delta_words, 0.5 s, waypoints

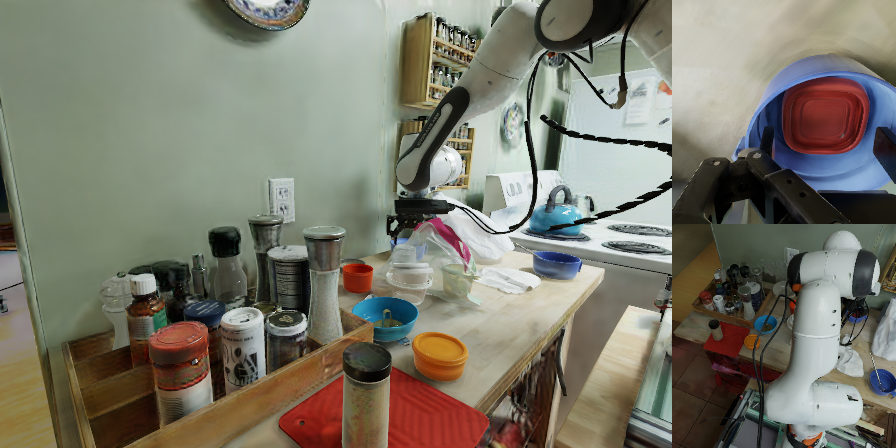R 227 264 987, 1 98 20, -100 0 6, 73. Camera 303, 0 19 98, 100 -1 0

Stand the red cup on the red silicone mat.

R left 3 up 73 near 35 tipnear 1 ccw 11 tipright 1 close 27
